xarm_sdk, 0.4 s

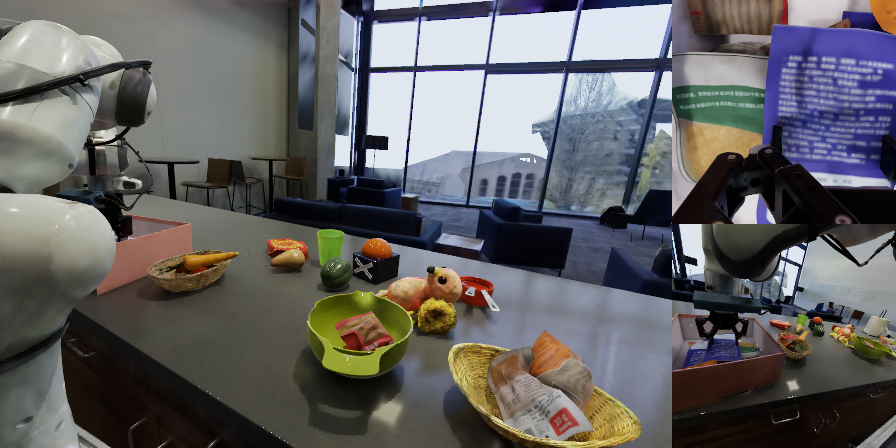R 457 538 62, 0 0 -100, -8 100 0, 67. Camera -127 -444 382, 89 39 -23, 41 -91 4
arm.set_servo_cartesian([457.4, 537.9, 62.4, -179.8, 0.1, -175.2])
arm.set_gripper_position(646)

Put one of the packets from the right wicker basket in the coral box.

arm.set_servo_cartesian([457.2, 537.0, 52.9, -179.8, 0.0, -175.1])
arm.set_gripper_position(637)
